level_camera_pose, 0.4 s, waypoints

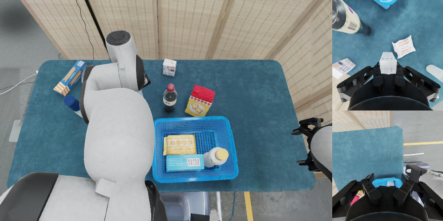R 429 549 91, 0 100 0, -9 0 -100, 84. L -129 711 381, 0 100 3, -83 1 -56, 36. Camera 848, 2 93 36, 100 -2 0
R607637273500600500491500400084 L468678345500600503417501444036

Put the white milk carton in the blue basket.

R607637273500600500491500400085 L468675342500600500418500443000
